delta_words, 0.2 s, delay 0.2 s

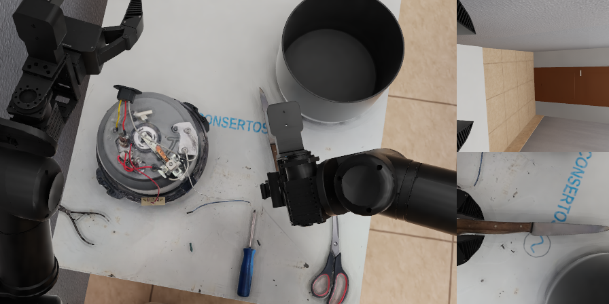R 99 971 148, -3 99 17, 98 0 20, 19. L -173 733 405, 28 26 92, 96 0 -29, 94. Camera 1023, 0 98 21, 100 0 0

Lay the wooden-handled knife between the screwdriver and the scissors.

R right 1 down 2 near 68 cw 7 tipleft 1 close 19
